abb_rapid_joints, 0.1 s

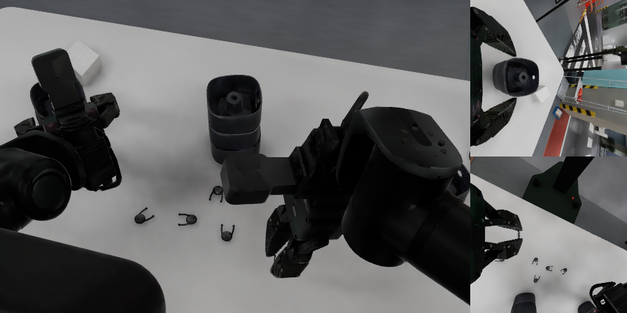R joints -61 -46 75 -110 2 35 73, 402 -101 105, -12 28 -95, 92 39 0, 20. L joints -29 20 -35 -77 61 12 67, 612 292 51, 64 51 -58, 63 -78 0, 94. Camera -13 -144 951, 55 13 -83, 23 -97 0
T_ROB_R: MoveAbsJ [-61.0,-46.0,75.1,-109.6,1.9,34.9,73.5], vmax, fine, tool0;
T_ROB_R: g_MoveTo 19.8;
T_ROB_L: MoveAbsJ [-28.9,19.9,-34.6,-76.9,60.5,11.7,67.4], vmax, fine, tool0;
T_ROB_L: g_MoveTo 94.2;

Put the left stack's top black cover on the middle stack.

T_ROB_R: g_MoveTo 0.0;
T_ROB_L: MoveAbsJ [-29.2,19.6,-34.5,-76.0,60.4,11.4,67.3], vmax, fine, tool0;
T_ROB_L: g_MoveTo 54.6;
